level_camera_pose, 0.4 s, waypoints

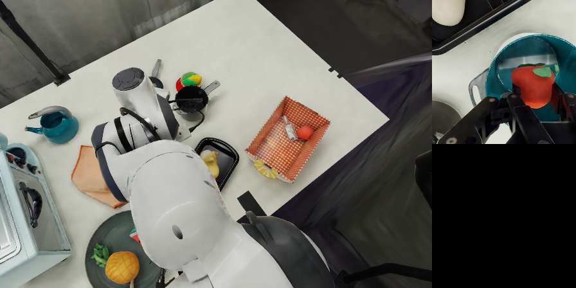R -169 778 325, 3 100 -1, -86 2 -51, 36. Camera 858, 1 92 38, 100 -1 0
R458694331503600499414502449036

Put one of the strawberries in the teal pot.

R455700334500600500414500449000
